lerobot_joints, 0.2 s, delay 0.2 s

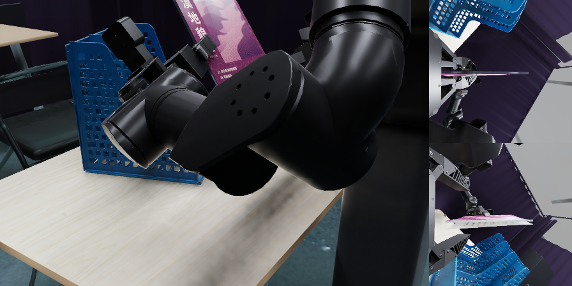R joints 35 -36 0 -123 -61 13 59, 258 -97 251, 29 92 27, 78 -7 -62, 94. L joints 18 46 -7 -120 71 17 -51, 320 85 279, 23 -95 22, -80 -5 59, 6. Camera -188 794 454, 52 -76 -39, -82 -57 0
{"right_j1.pos": 34.8, "right_j2.pos": -36.1, "right_j3.pos": 0.4, "right_j4.pos": -122.7, "right_j5.pos": -61.2, "right_j6.pos": 13.1, "right_j7.pos": 59.4, "right_grip.pos": 99, "left_j1.pos": 17.6, "left_j2.pos": 46.5, "left_j3.pos": -7.0, "left_j4.pos": -119.9, "left_j5.pos": 70.6, "left_j6.pos": 17.3, "left_j7.pos": -51.1, "left_grip.pos": 6}

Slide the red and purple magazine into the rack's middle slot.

{"right_j1.pos": 10.9, "right_j2.pos": -50.3, "right_j3.pos": -0.6, "right_j4.pos": -120.2, "right_j5.pos": -72.6, "right_j6.pos": 33.4, "right_j7.pos": 58.3, "right_grip.pos": 100, "left_j1.pos": 17.6, "left_j2.pos": 46.5, "left_j3.pos": -7.0, "left_j4.pos": -119.9, "left_j5.pos": 70.7, "left_j6.pos": 17.3, "left_j7.pos": -51.1, "left_grip.pos": 0}
